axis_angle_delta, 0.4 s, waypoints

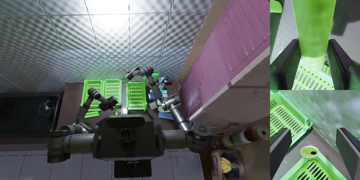R 652 17 233, 46 43 -77, 70 -71 2, 42. L 377 142 99, 2 -33 -94, -39 86 -32, 23. Camera -132 -33 1419, 46 -2 -89, -4 -100 0

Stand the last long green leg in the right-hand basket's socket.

right position: 0.0 0.0 0.0; gripper: 4.2
left position: -0.3 -0.3 -0.1; rotation: -0.46 0.32 0.83 1.4; gripper: 2.1
